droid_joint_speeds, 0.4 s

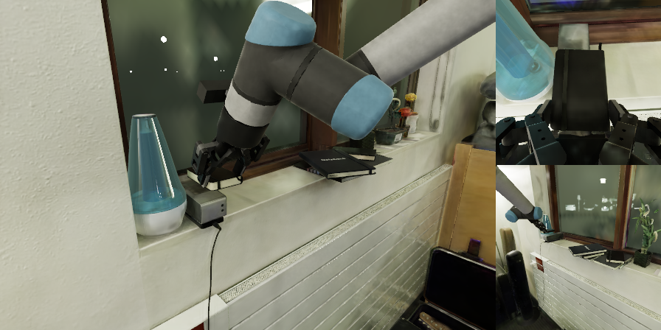R joints -150 -48 83 -155 -108 28, 668 457 109, 57 -3 -82, -5 -100 0, 66. Camera 239 743 288, 74 -60 -30, -64 -77 -2

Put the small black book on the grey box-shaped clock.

[-0.01, 0.06, -0.06, 0.00, 0.00, -0.01, 0.70]
